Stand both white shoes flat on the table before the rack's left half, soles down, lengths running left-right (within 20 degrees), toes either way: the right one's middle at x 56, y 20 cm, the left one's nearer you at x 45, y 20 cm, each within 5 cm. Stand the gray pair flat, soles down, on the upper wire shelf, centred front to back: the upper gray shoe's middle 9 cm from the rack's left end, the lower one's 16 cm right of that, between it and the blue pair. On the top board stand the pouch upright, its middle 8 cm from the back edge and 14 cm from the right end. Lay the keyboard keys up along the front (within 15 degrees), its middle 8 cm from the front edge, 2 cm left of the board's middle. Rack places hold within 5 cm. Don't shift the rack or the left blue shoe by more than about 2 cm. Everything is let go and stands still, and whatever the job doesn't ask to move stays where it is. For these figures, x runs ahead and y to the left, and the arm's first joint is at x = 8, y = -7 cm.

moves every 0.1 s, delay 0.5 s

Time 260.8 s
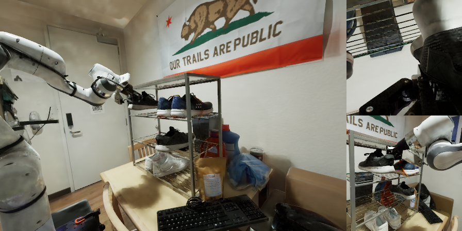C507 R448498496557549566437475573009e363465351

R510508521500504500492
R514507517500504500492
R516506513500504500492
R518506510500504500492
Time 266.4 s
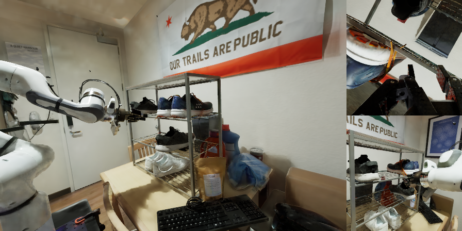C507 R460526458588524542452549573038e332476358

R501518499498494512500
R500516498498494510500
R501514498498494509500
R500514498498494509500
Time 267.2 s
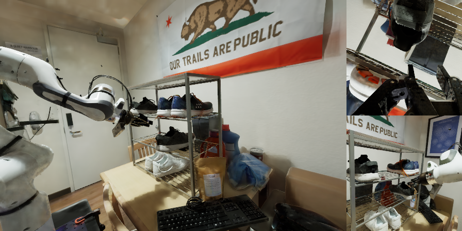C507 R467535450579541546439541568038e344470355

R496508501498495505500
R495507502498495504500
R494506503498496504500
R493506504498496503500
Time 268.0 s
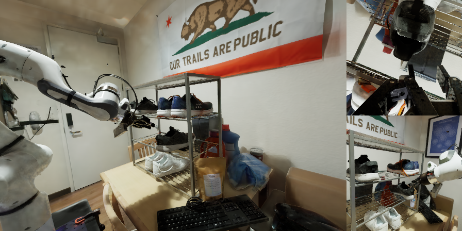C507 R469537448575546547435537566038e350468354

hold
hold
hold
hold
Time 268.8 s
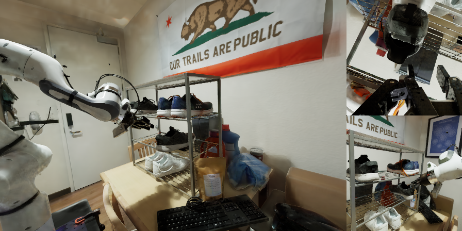C507 R467539449571550549431536563038e352467354

R519514514
R528522521500504499500
R533528526500504500500
R534531526500503501500
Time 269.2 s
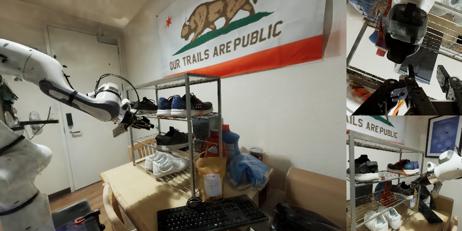C507 R467539449571550549431536563038e353467354

R533530526500503502500
R530526523
R527522520
R524518518
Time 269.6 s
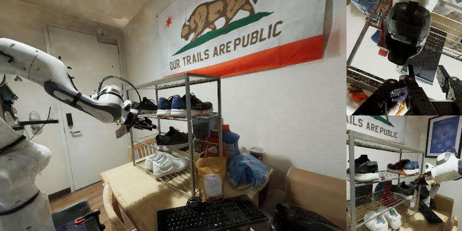C507 R472542452574548547434537565038e359466355

R522515516
R517510513
R513507511
R509503509503500498500
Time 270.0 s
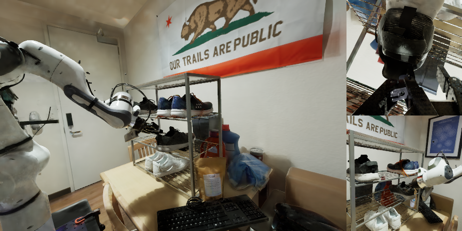C507 R480551458574551545435536567038e372465360

R508501508503500498500
R506499506503500498462
R504498505503501499462
R503497504502501499465
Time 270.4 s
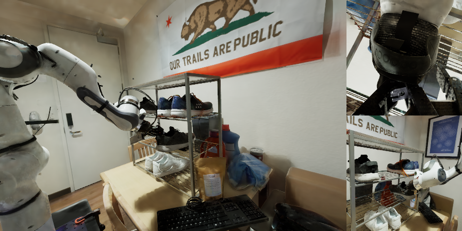C507 R485556461573552544434537566038e380465363

R502496504502501499475
R502496503502501499484
R502497503502501499491
R502496503502501499492
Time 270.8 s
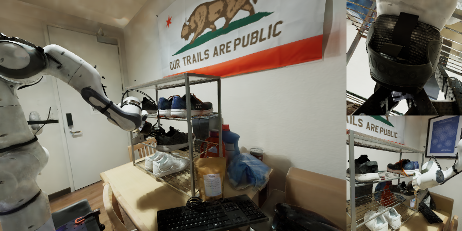C507 R486557462573551545434537566025e382465364

R502496503502501499492
R501496502501500498492
R501497502
R501497501
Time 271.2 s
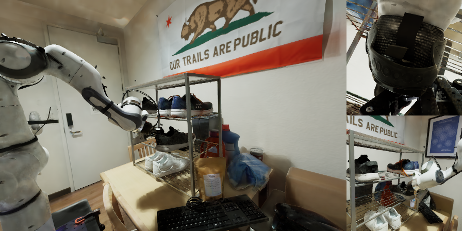C507 R486557462573551545434537566008e382465365

R501497501
R501497500
R492491496
R484485492
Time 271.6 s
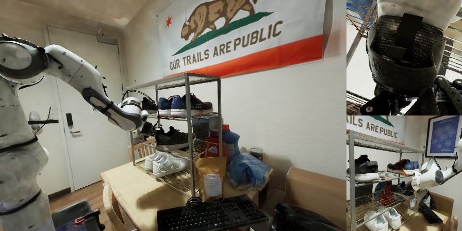C507 R487557462574550545435536567008e382465365

R477479488
R470475483
R473480482
R480487483
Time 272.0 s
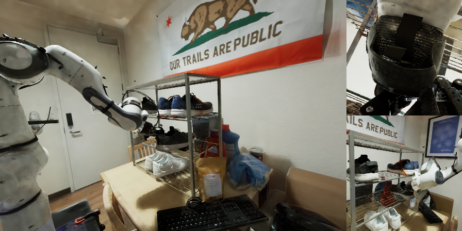C507 R487557463574549545435536567008e382465364

R487494484
R491499487
R493501489
R494501490
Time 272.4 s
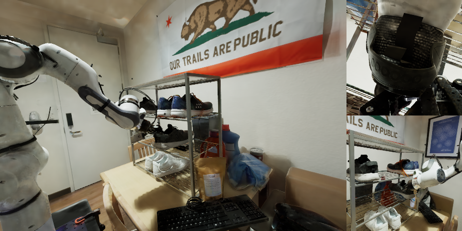C507 R482551463574548546435535567008e378465363

R496500491
R497498492
R499498495
R500498498
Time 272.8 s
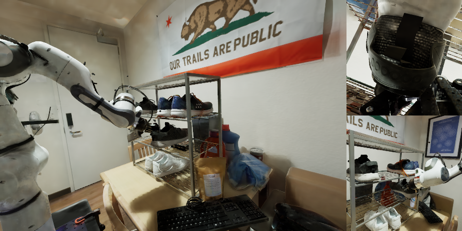C507 R480550461575548546435536567008e373464361

hold
hold
R501502502
R501502502
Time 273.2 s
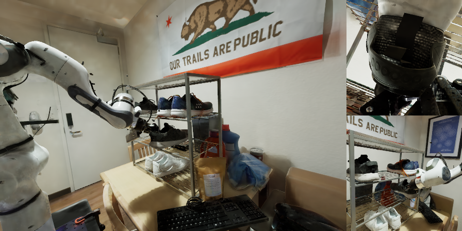C507 R479550459574549545435537567008e372464360

R501502502
R501502502
R501502502
R501502502
R501501502
R501501502
hold
R501499502
R501499502
R501498502
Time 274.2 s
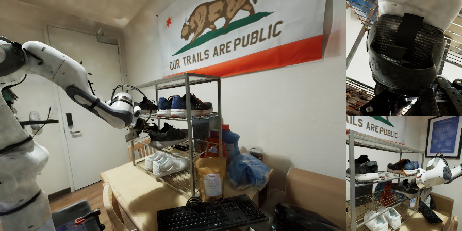C507 R479550458574549545435537567008e371464360

R501498502
R500499502
R500499501
hold
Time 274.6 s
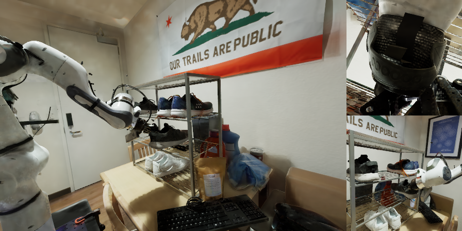C507 R479550458574549545435537567008e371464360

hold
R486499498501505498492
R473497496501509495492
R460496491500513492492
R452494483499515489492
R450491475499515488492
R451489470498516487492
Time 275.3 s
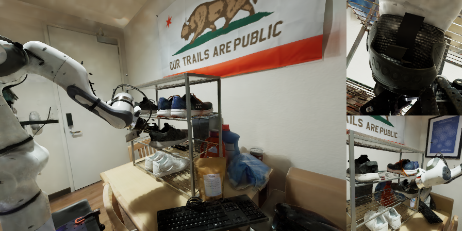C507 R479550459574549545435536567008e370465360

R454487467498515489492
R456487466497514491492
R458485465497511494492
R459485465496510496492
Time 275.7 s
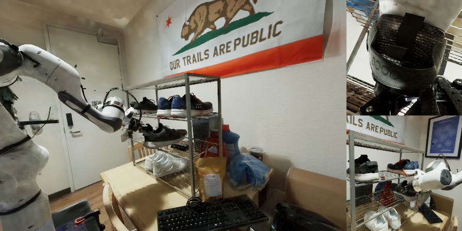C507 R467550462581545537445537575008e362466358

R460483464496508498492
R461483464495507500492
R462483463495505502492
R463483462495503505492
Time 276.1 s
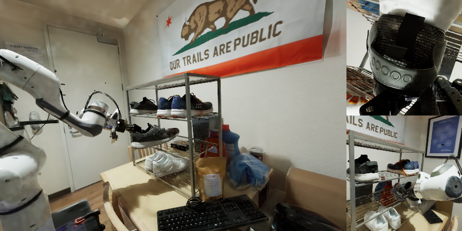C507 R453548458588541526457541581008e348469351

R458476460495502508492
R452469458495501510492
R451456464496500508492
R454446471498499504492
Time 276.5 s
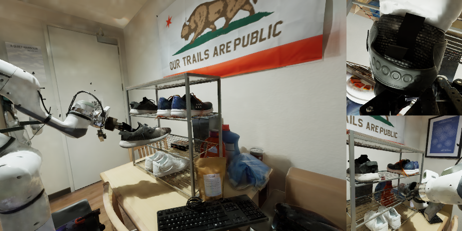C507 R440544453588543520461542582008e341474339

R467435485501499499492
R478430496502499495492
R493430511503499496492
R502433522503498498492
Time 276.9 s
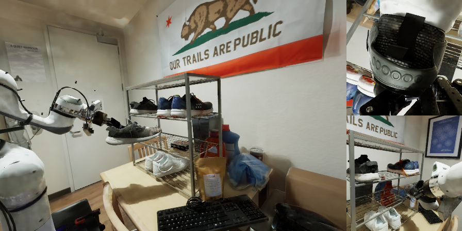C507 R426536445584552517458541581008e340480323

R515443536502496503492
R528452546501495508492
R535468550500494511492
R537480551499493512492
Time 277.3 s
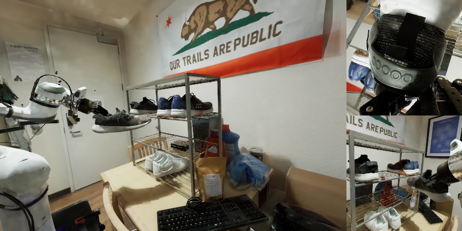C507 R416515444584549522456539581008e341485312

R536490548498492511492
R534494546498492509492
R533496543499491506492
R534497541499490503492
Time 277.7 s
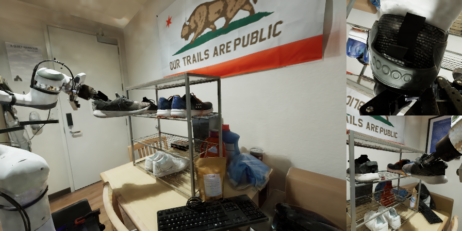C507 R418498454582550529451533580008e344481318

R535499540499490500492
R536501538499489498492
R537504537499489495492
R538505535499489492492
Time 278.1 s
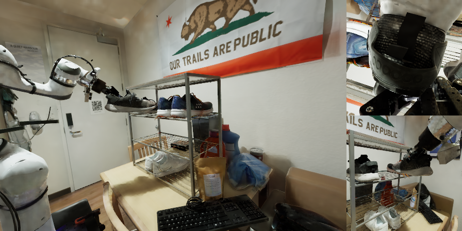C507 R428496467574558535442529576008e351473328

R530504525499492493492
R527504523499492493492
R524502521500492493492
R523500519500492493492
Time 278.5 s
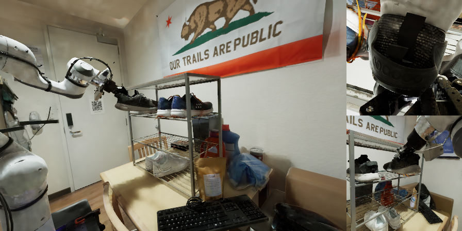C507 R436496478569558543434528569008e357468336

R520500515500494494492
R519501513499495494492
R516500511499496495492
R515499510500496495492
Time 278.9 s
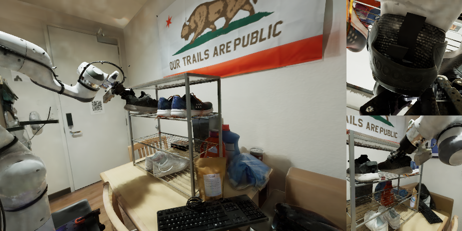C507 R443499485568554549430531564008e361466343

R514499509500496496492
R514499509500496496492
R513499508500496496492
R513499508500496496492
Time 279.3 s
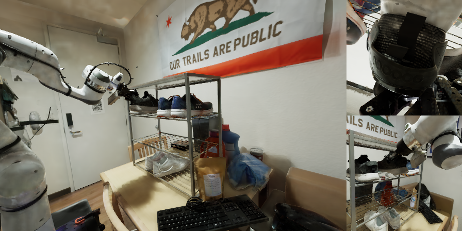C507 R447500489568551552428534560008e364465346

R511499506500497496492
R509498504500498497492
R507498502
R506497501
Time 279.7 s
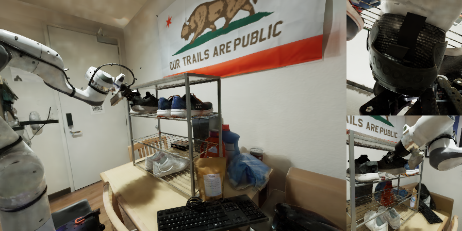C507 R449501492567550554427536558008e365465349

R505497501
R505497501
R505497500
R504499500
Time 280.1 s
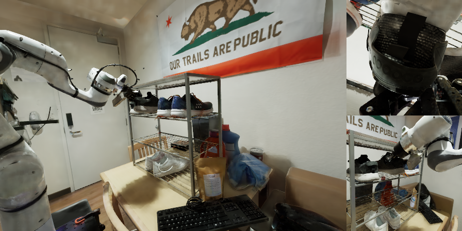C507 R451501493567549556426537557008e366465350

R502499500
hold
hold
hold
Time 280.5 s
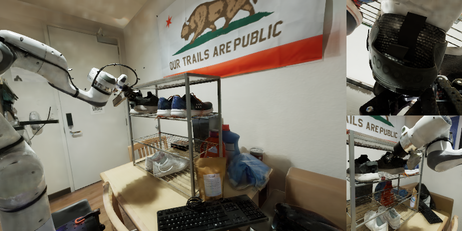C507 R452500493568548556426538556008e366465350

R505506507
R511510512499500500492
R514513515
R513511514
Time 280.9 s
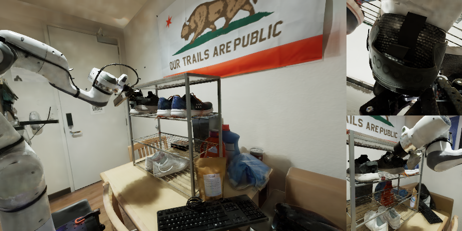C507 R452500493568548556427538556008e367465351

R510510513500500500492
R508508512
R506507510
R505506509
R504505508
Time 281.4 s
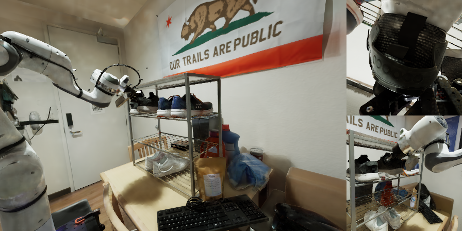C507 R456503496568548556426539555008e369464354

R504505507
R503504506
R501504505
R500503504
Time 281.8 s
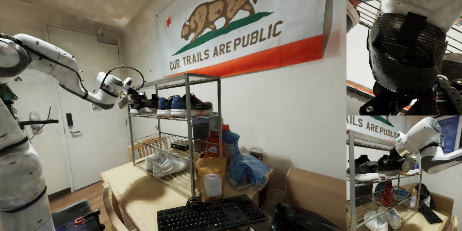C507 R458506498568548556426540554008e372464357

R499502503501500500522
R498501502501500501522
R498501501501500501521
R498504500500501501512
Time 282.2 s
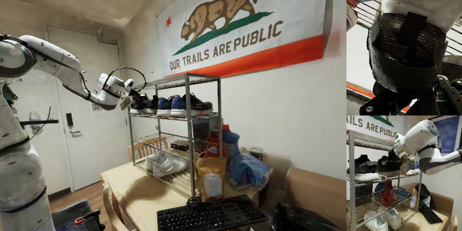C507 R460508500568548556426540554008e373464359

R498508499
R498508499
R498508498
R499506498
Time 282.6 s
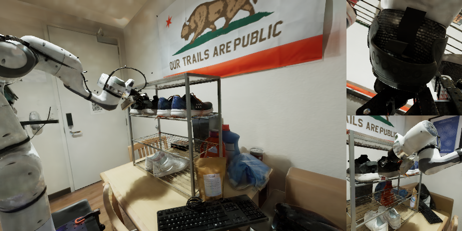C507 R460506501568547557426540554026e374464360

R499504497
R499502497
R499501497
R499500497
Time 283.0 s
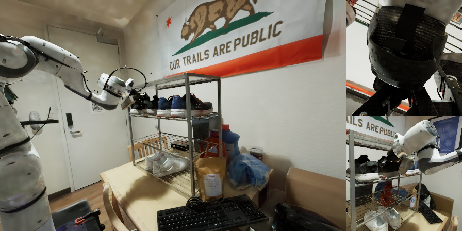C507 R460507501567547557426540554030e374464360

R500499497
R500499497
R500499498
R499499498
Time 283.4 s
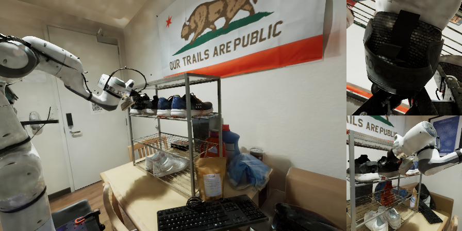C507 R460508501567548557426540554030e374464360

R499499498
R499499499
hold
hold
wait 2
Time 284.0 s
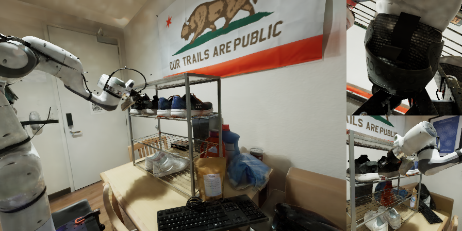C507 R460508501568548556426540555030e374464360

R485486488
R471472476
R457460465
R448453456
R449469455498502500510
R454488458498505500510
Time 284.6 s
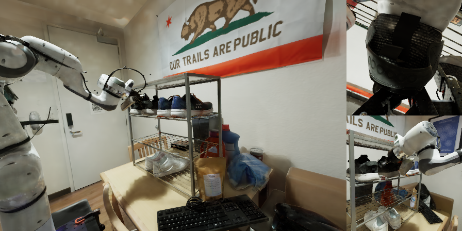C507 R459508500568548556427540555030e372464358

R467516470497507501508
R477535483498508501500
R487546494499508502500
R495549499499508501500
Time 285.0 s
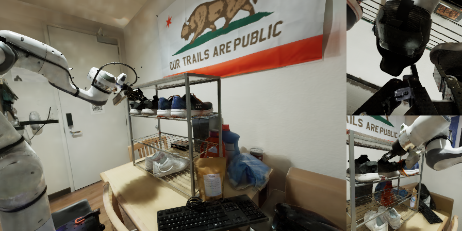C507 R447495492569547555428539557032e364465349

R500547500500508501500
R501545502500507501500
R501544503501505501500
R500545503501504501500
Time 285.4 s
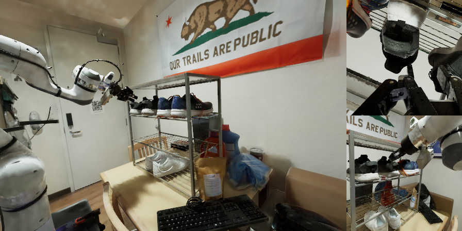C507 R437501484573548549432540562040e356468341

R500545503501503502500
R499546504
R499546504501501502500
R498546505
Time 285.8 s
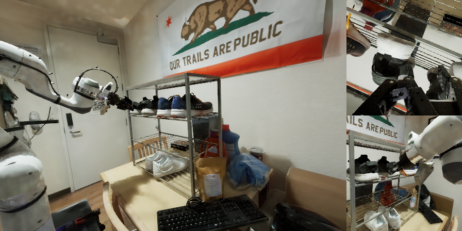C507 R436515482576549542437540567040e354468344

R497547506502500503500
R497548506502499503500
R497549506502499504500
R497549506502499504500
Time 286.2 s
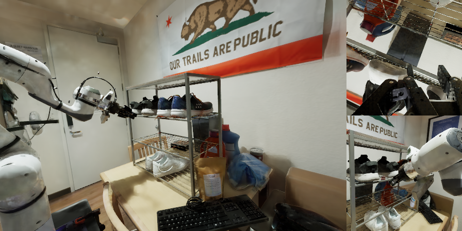C507 R436529480578549538441540570040e353467348

R497550506502499504500
R497550507503499504500
R497551507503499505500
R498551507503500505500
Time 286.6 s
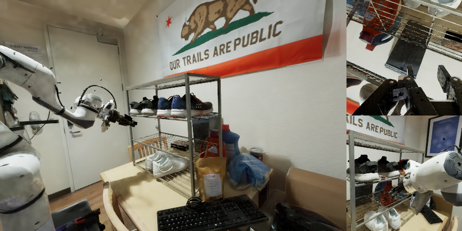C507 R436542479579549537442539572040e354467352

R500551507504500505500
R502551508504501504500
R505552509506501505500
R507553511507501505500
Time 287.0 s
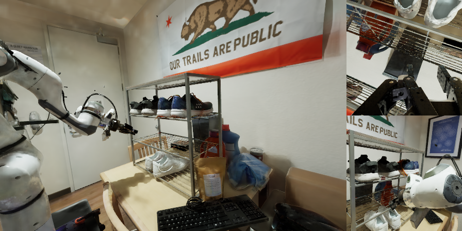C507 R435556478579549537442537573040e358466358

R505540511505501505500
R509536514507501506500
R511529517509501505500
R513526518510501505500
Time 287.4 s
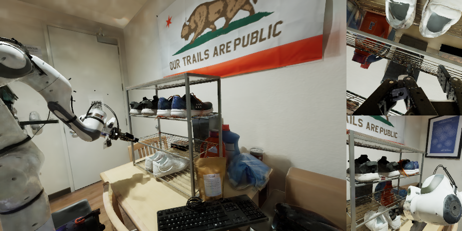C507 R436569478579549538443533575040e365466364

R510522516507501505500
R510520516507501505500
R510517515506500504500
R510516514506500504500
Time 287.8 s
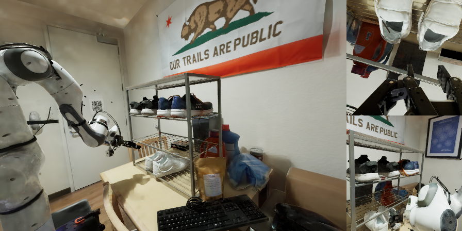C507 R439579478578548540444526578040e374466371

R509516513505500504500
R509515512505500504500
R508515512505500503500
R509515511504500503500
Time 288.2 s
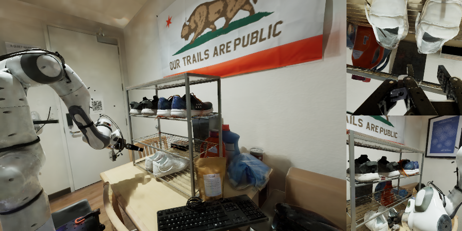C507 R442583480578546543445519581040e381467374

R508515510504500503500
R506513509502500503500
R504511508501500503500
R503509508
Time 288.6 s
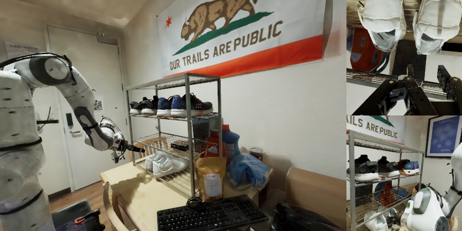C507 R444585482578544545445513582040e385468377

R502507507
R502507507
R502507506
R501507505
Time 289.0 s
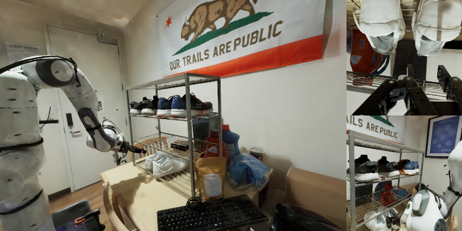C507 R446587482578544545446510583040e387469378

R501506504
R499504503
R498501502
R498499501
